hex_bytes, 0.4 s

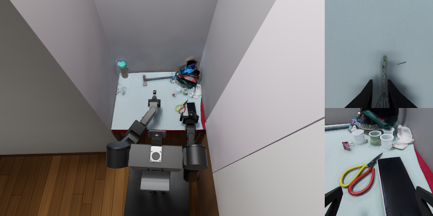R 220 1278 618, 4 35 94, 100 4 -6, 99. L -60 1308 736, 2 85 52, 100 0 -4, 20. Camera 1363, 0 89 46, 100 0 0

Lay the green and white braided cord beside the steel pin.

8008008008008008000367FD7BA62B80692C7F48C5
